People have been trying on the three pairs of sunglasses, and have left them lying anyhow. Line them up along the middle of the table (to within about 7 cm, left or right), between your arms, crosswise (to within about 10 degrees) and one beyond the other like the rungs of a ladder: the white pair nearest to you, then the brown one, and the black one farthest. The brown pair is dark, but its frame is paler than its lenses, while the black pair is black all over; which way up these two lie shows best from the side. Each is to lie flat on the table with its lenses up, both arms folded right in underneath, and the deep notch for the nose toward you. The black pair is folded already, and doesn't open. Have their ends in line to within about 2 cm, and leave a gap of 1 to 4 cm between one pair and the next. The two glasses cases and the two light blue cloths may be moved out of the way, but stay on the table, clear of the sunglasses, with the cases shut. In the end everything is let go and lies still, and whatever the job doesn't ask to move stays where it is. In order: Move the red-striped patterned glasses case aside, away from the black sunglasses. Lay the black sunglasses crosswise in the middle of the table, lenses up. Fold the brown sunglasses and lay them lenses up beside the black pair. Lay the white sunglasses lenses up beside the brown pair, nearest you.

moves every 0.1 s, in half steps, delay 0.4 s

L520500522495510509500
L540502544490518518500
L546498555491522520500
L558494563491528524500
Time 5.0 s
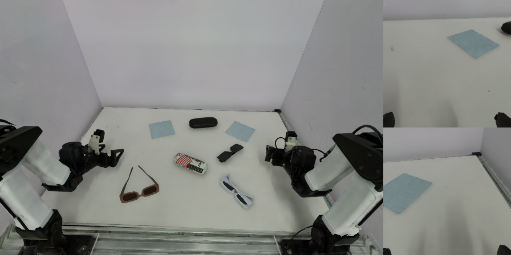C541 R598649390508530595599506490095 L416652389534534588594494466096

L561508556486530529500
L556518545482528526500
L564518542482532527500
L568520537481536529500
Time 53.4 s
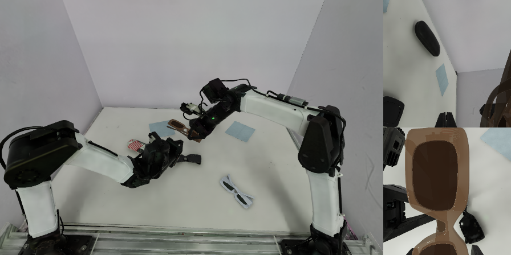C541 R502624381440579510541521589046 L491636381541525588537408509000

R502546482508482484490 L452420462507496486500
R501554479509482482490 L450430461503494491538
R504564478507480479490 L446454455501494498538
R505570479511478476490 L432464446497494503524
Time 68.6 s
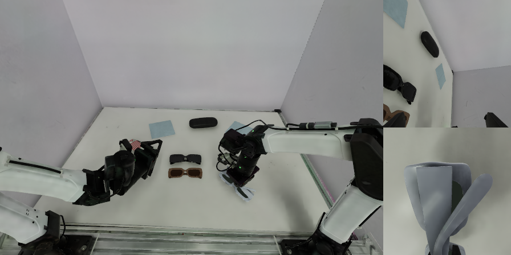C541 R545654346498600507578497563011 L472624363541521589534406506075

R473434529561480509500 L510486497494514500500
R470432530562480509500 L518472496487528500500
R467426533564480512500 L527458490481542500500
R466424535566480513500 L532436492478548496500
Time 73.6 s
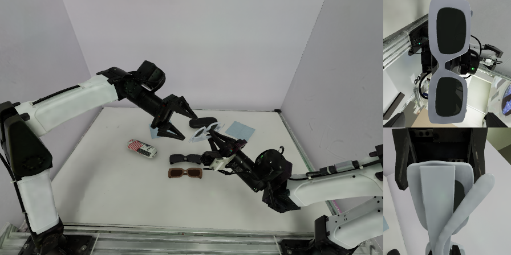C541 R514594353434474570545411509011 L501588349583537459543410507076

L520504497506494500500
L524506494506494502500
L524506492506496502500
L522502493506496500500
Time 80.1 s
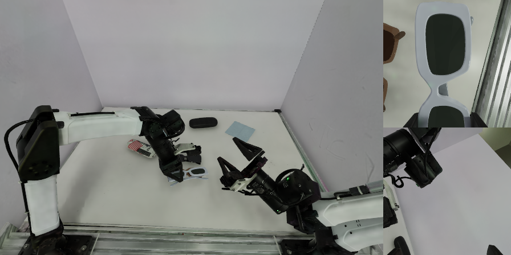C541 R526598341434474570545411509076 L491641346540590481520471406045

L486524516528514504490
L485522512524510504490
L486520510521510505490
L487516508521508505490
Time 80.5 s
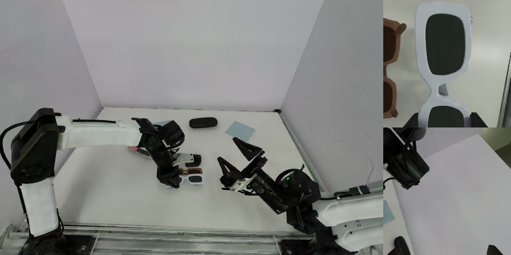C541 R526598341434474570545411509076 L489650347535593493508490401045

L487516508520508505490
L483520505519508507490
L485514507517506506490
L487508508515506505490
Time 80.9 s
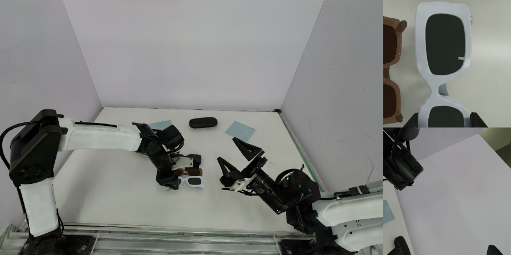C541 R526599341434474570545411509076 L489654348535594497504496400045

L487502506513504505490
L486502504511502506490
L484504503509502505490
L485504501509502505490
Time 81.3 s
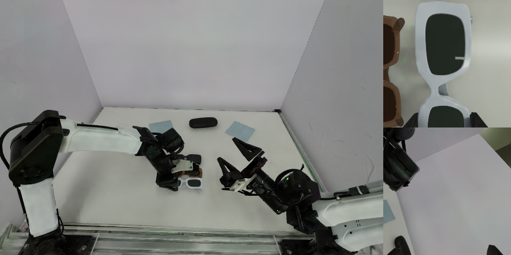C541 R526599341434474570544411509076 L488656348534594500501499400045

L487502502507502505490
L493498502506502502490
L497496503
hold
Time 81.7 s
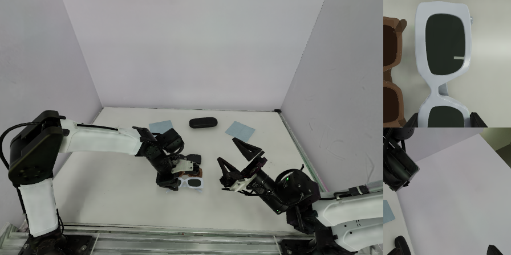C541 R526599341434474570544411509076 L488656348534594501501501400045

hold
hold
hold
L506516500499500497490
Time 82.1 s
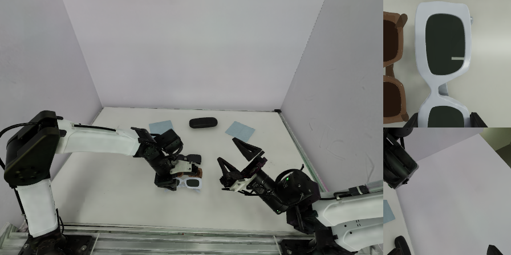C541 R526599341434474570544411509076 L486656349533594504499504400045

L512528502499500496490
L516534502500502494490
L518536502
L515532499
L511536498
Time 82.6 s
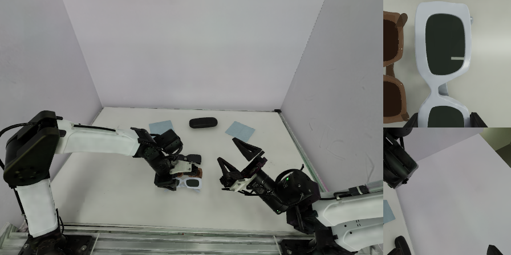C541 R526599341434474570545411509076 L486656349533594504499505400045

L506542494
L503548492495502502490
L503550492494500504504
L503548492494502504490
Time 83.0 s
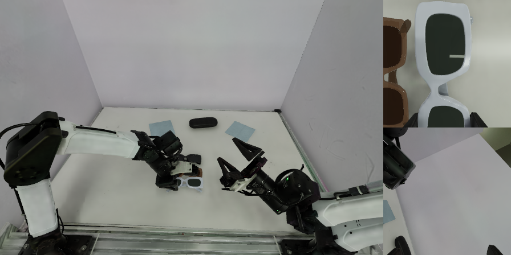C541 R526599341434474570545411509076 L488658350536593507499507400045

L504540495495500502493
L502536494495500502493
L500532494494500504493
L501528496494500504490
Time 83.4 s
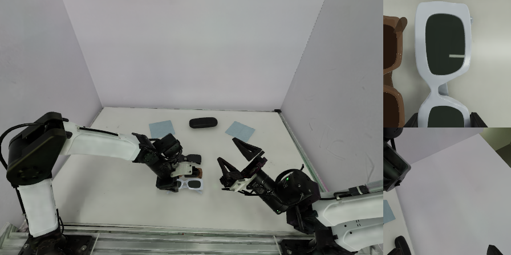C541 R526599341434474570545411509076 L488661350537593507499507400045

L501526496494500504490
L502526494494500504490
L501522496495500502490
L503510497
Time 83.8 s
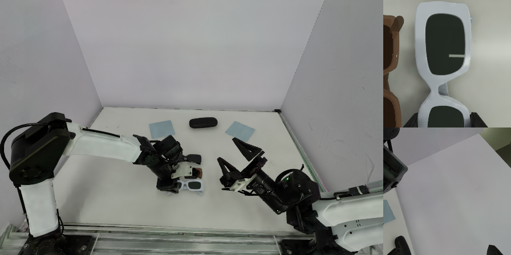C541 R526599341434474570545411509076 L489662350537593507499508400045

L503502497
L503500497
L503500497
hold
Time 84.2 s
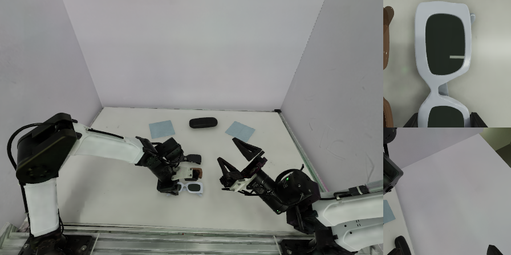C541 R526599341434474570545411509076 L488665349535593505499506400045

hold
hold
hold
hold
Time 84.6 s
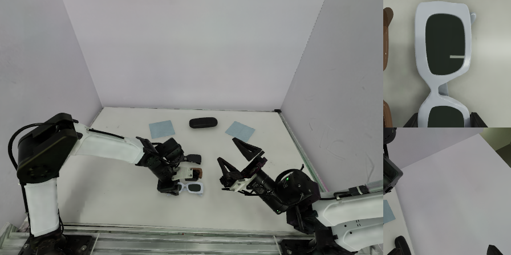C541 R526599341434474570545411509076 L488665349535593505499506400045

hold
L499498502500500500517
L500498500500500500517
L499498502500500500515
L499500502
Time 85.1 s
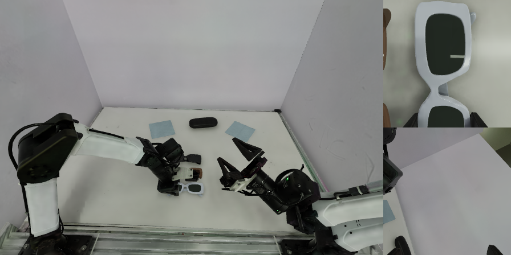C541 R526599341434474570545411509076 L489666349536593504498505400045

hold
hold
L494484500
L487470500
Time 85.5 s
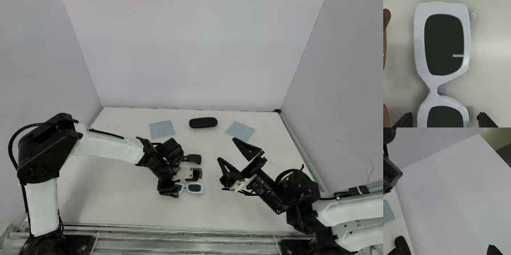C541 R526599341434474570545411509076 L489665349536593504498505400061

L473434497
L459398496
L449356495
L441332498
L432332495
L421344485498502506500
L433400480495504509500
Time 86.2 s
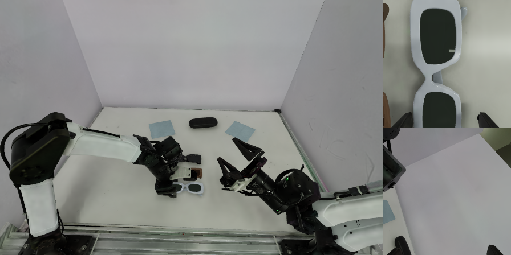C541 R526599341434474570545411509076 L486657347535593504499504400062

L448448479494504511500
L461486480494504511500
L471496486495504509500
L479492493498502506500
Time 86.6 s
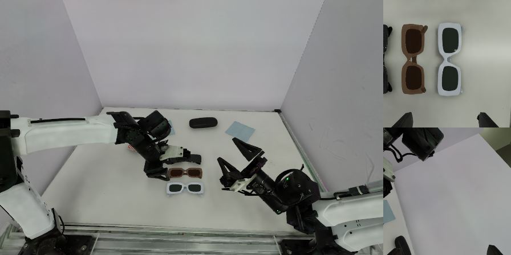C541 R526599341434474570544411509076 L481635349540591507500508400062

L483490494
L486488497
L491488501
L497486503
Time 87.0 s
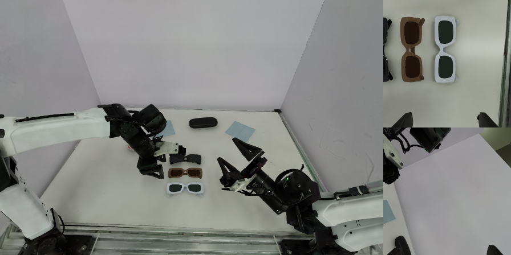C541 R526599341434474570544411509076 L477632347536593504499505400062

L501488503
L503492503
hold
hold
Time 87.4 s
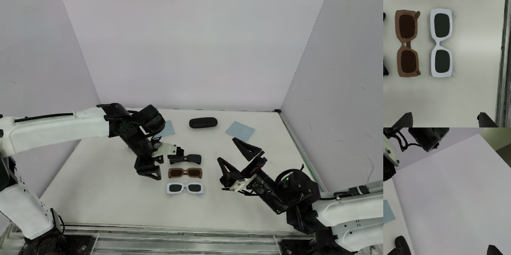C541 R526599341434474570544411509076 L475632346534594503498504400062

hold
hold
hold
hold
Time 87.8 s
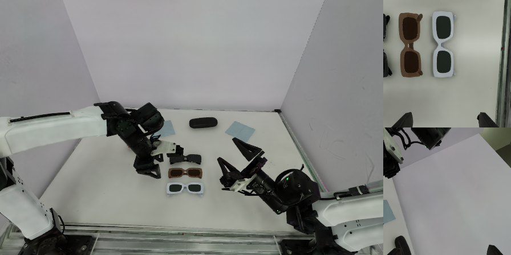C541 R526599341434474570544411509076 L475630347535593504498505400062

hold
hold
hold
hold
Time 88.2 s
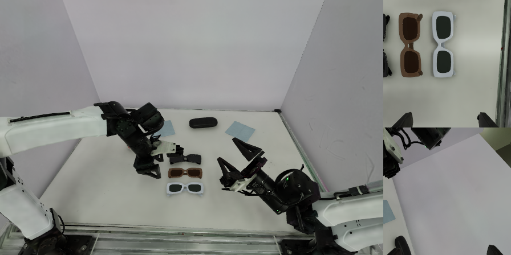C541 R526599341434474570544411509076 L475630347535593504498505400062

hold
hold
hold
hold
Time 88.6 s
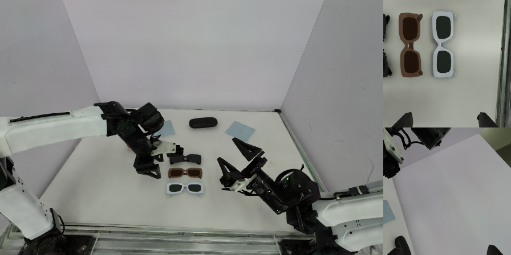C541 R526599341434474570544411509076 L475630347535593504498505400062

done
